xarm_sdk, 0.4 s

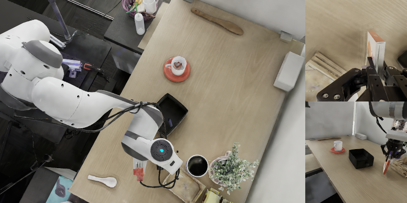R 661 -141 97, -3 2 -100, -45 89 3, 14. Camera 683 -221 1292, -12 23 -97, 91 41 -1
arm.set_servo_cartesian([660.7, -141.1, 96.7, 178.1, -0.8, -153.3])
arm.set_gripper_position(133)

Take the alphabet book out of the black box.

arm.set_servo_cartesian([671.3, -143.5, 79.8, 179.9, -0.1, -150.0])
arm.set_gripper_position(0)
